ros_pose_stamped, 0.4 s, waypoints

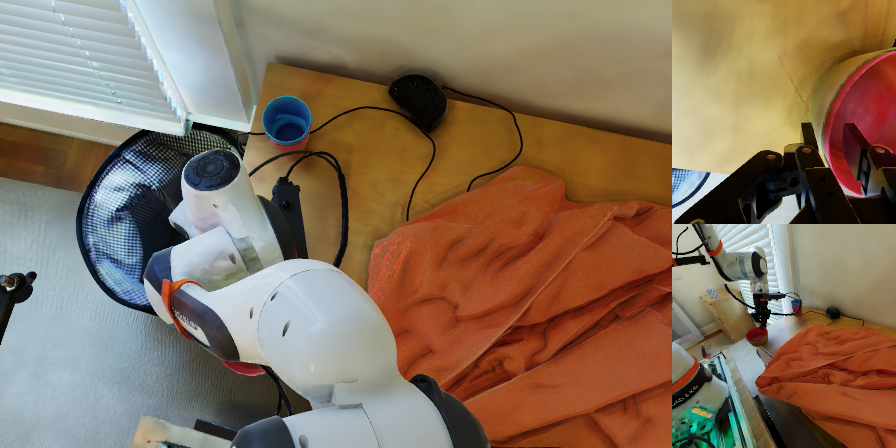R 328 192 62, -28 -13 -95, -86 -40 30, 25. Camera 196 6 1338, 22 7 -97, 30 -95 0
pose: {position: {x: 0.3284, y: 0.1917, z: 0.0623}, orientation: {x: 0.833, y: -0.531, z: -0.084, w: 0.129}}
gripper: {position: 0.0249}

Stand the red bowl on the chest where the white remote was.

pose: {position: {x: 0.3302, y: 0.1923, z: 0.0633}, orientation: {x: 0.833, y: -0.531, z: -0.084, w: 0.129}}
gripper: {position: 0.0256}
